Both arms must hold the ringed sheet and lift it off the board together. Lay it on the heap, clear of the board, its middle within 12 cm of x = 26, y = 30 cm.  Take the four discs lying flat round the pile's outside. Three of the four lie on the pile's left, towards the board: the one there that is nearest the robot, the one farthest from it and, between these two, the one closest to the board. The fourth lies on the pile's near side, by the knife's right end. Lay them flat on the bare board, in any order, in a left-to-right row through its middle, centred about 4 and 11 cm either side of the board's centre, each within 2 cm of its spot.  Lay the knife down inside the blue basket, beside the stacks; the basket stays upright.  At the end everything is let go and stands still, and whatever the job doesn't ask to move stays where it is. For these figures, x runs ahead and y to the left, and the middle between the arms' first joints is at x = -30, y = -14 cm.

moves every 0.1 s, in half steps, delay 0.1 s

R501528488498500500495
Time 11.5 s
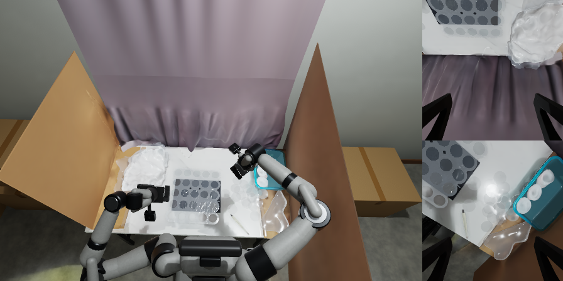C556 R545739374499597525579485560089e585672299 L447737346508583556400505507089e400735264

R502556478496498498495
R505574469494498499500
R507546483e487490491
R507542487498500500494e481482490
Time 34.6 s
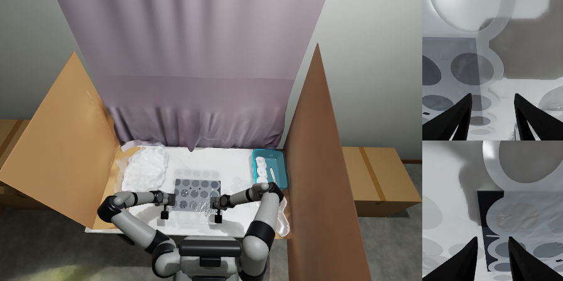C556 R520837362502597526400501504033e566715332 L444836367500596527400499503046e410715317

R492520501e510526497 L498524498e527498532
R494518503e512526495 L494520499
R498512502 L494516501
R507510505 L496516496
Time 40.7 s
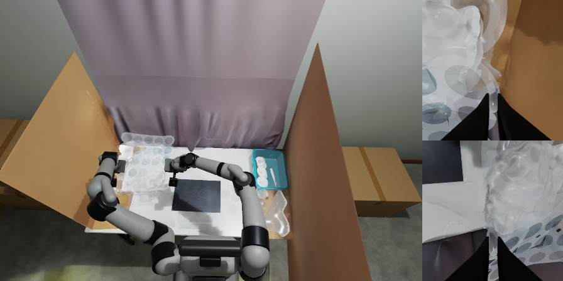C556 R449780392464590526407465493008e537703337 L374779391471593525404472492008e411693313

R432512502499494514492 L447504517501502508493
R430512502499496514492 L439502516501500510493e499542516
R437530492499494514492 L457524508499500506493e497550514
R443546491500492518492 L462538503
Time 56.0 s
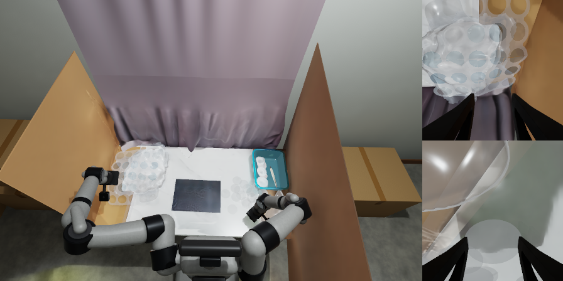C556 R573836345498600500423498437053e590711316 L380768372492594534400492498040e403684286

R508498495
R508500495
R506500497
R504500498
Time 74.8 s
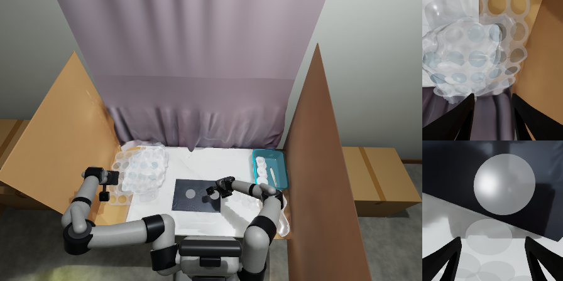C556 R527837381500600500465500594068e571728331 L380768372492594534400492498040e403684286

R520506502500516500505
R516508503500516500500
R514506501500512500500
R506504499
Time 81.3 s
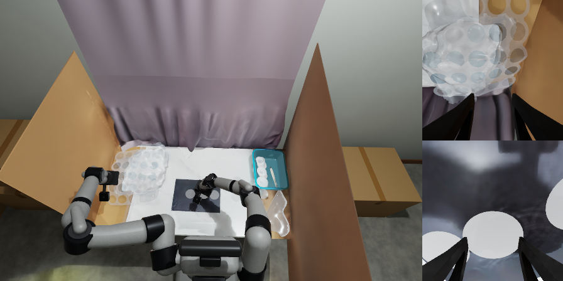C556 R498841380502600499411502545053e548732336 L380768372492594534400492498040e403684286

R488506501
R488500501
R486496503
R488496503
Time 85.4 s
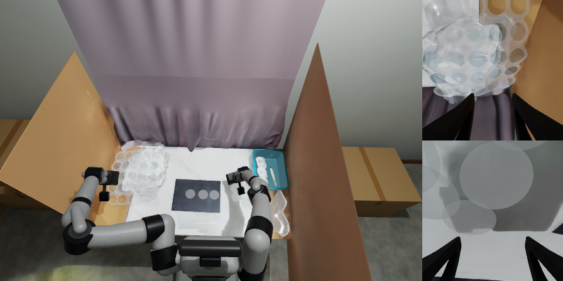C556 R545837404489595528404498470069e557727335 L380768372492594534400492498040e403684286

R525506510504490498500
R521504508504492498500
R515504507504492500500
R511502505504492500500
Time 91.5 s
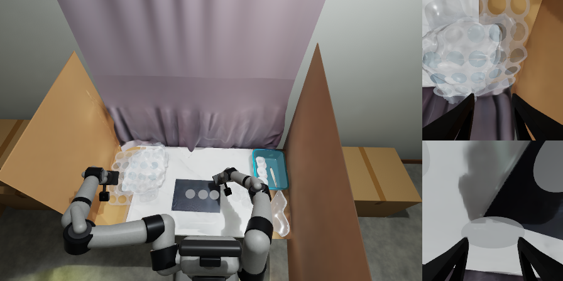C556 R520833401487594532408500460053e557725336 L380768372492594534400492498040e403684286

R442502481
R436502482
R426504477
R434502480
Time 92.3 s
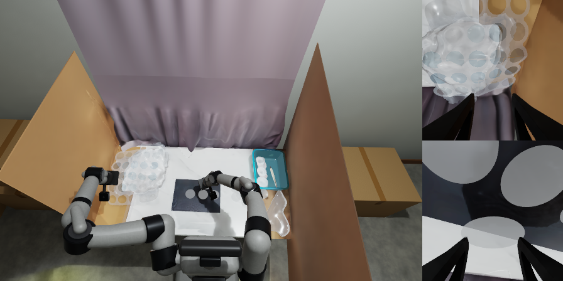C556 R497834395487594531409501459053e548726337 L380768372492594534400492498040e403684286

R440506481
R438508484
R428510478
R436504478
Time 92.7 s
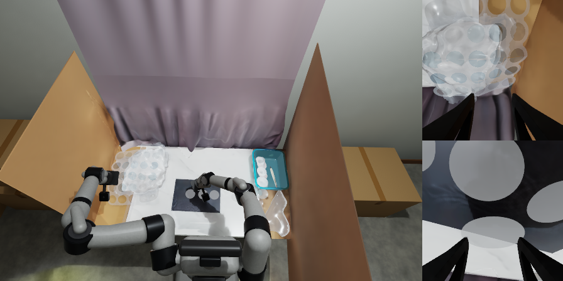C556 R486835392487594532409502459053e542728337 L380768372492594534400492498040e403684286

R438506480
R436508484
R428512478
R434506476
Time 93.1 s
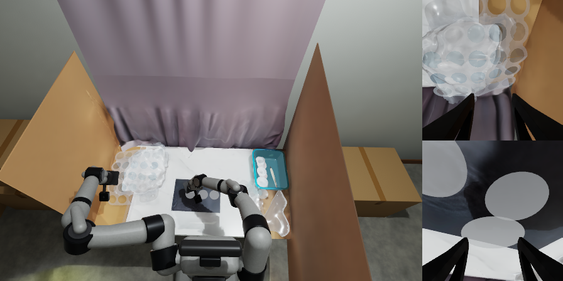C556 R475836390487594532408501460053e535731336 L380768372492594534400492498040e403684286

R440506477
R452508484
R454512484
R452508480e455506486
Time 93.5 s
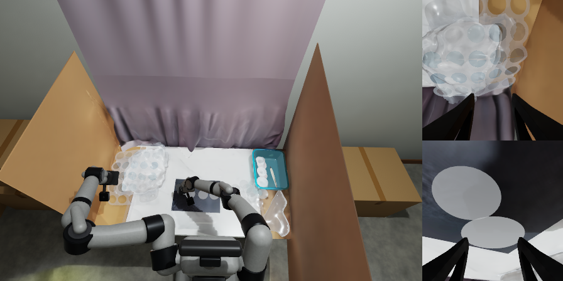C556 R465837387487594532409501459053e527734334 L380768372492594534400492498040e403684286

R456504482
R465504485
R475504488
R487508491
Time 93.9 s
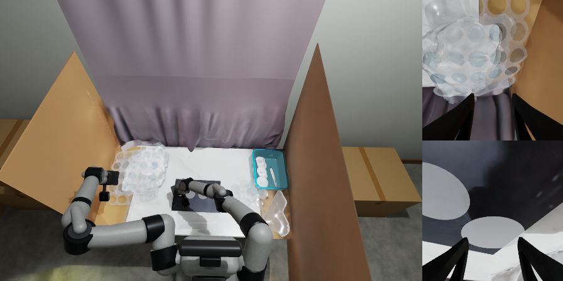C556 R458838385487594532409502459053e520735332 L380768372492594534400492498040e403684286

R493512493
R495516492
R491514491
R489512493
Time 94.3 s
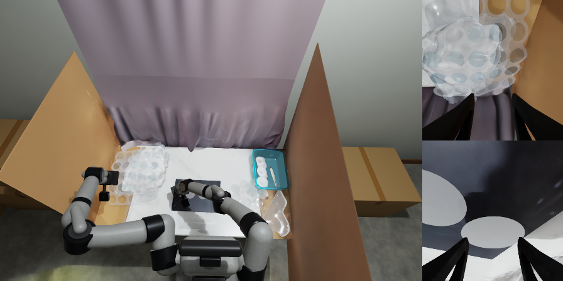C556 R458840385488594532409502459053e518736331 L380768372492594534400492498040e403684286

R489512493e494512497
R491510491e502510500
R495508488
R501506492
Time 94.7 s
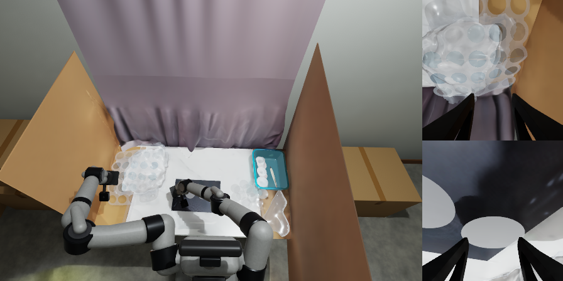C556 R456841385486594532409500459053e516738330 L380768372492594534400492498040e403684286

R501504494
R502504496
R500504496
R500502496
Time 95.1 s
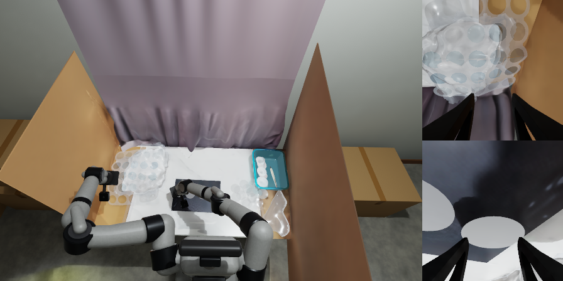C556 R456841384486594531409500459053e517738330 L380768372492594534400492498040e403684286

hold
hold
hold
hold
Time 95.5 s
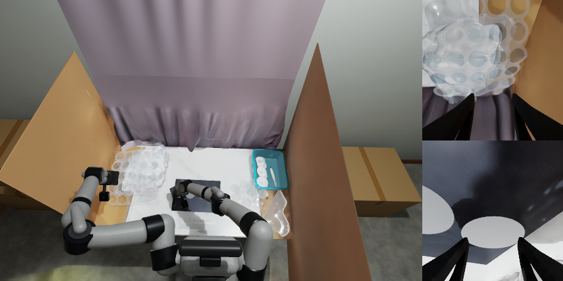C556 R456842384486594531409500459053e517738330 L380768372492594534400492498040e403684286

R500500500500500500515
R500500500500500500515
R500500500500500500511
hold
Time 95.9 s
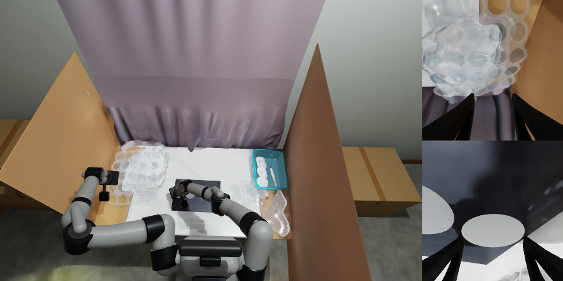C556 R456842384486594531409500459065e518738331 L380768372492594534400492498040e403684286

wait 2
R505454489498512500500
R510410479496526498500
R523380486498530496500
R534382497499532494500
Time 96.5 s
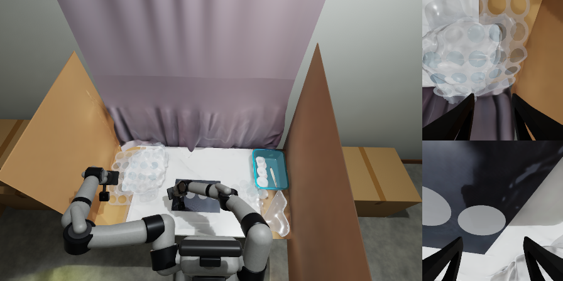C556 R455831378488595528405497468065e527733334 L380768372492594534400492498040e403684286

R534388497498534496500
R527388491498532498500
R521384488496530498500e537418507
R521384486496532496500e526414502
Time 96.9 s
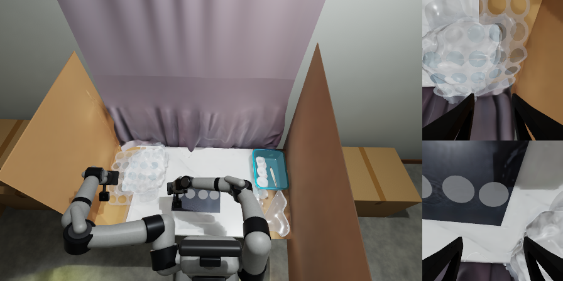C556 R459809374496597526400498490065e539721338 L380768372492594534400492498040e403684286

R514426501502520496500
R505474506502506500500
R506504503
R506504501
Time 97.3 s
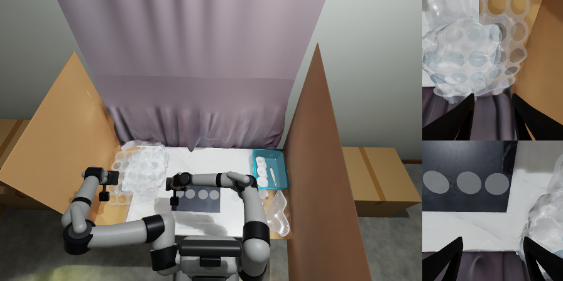C556 R461796373499597526400499501065e542711338 L380768372492594534400492498040e403684286

R504504502
R504504502
hold
hold
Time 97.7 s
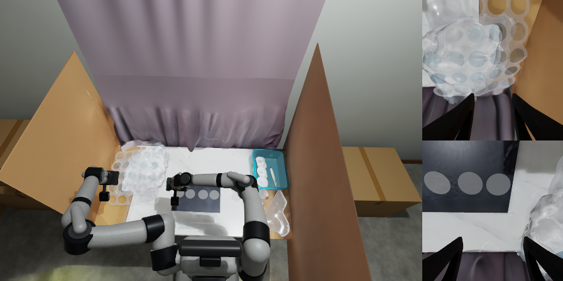C556 R461796373500597525400500501065e542711338 L380768372492594534400492498040e403684286

hold
hold
hold
hold
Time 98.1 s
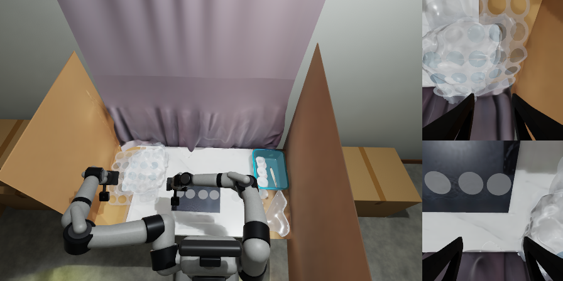C556 R461797373500597526400500501065e542711338 L380768372492594534400492498040e403684286

hold
hold
hold
hold
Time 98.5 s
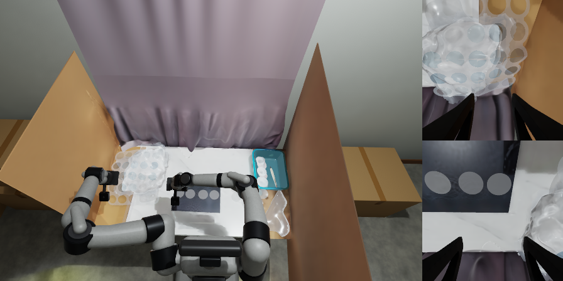C556 R462797373500597526400500501065e542711338 L380768372492594534400492498040e403684286

hold
hold
hold
hold
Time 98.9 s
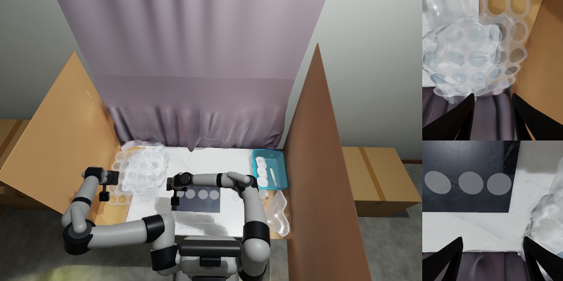C556 R462797373500597526400500501065e542711338 L380768372492594534400492498040e403684286

done
